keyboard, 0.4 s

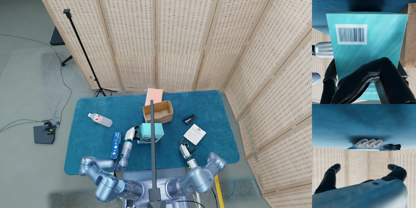R 243 1303 477, 58 31 75, -79 0 61, 98, tips 10 72 135, 5 155 140, -8 83 87, -26 81 81, -40 82 67. L -121 1254 530, 92 34 20, -22 1 98, 86, tips 19 83 125, 32 156 134, 33 87 88, 41 86 64, 54 83 52. Camera 1383, -1 84 54, 100 1 0

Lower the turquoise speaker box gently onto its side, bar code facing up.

R> z5 L> a11 r23 w8 k2 e8 j17 x34
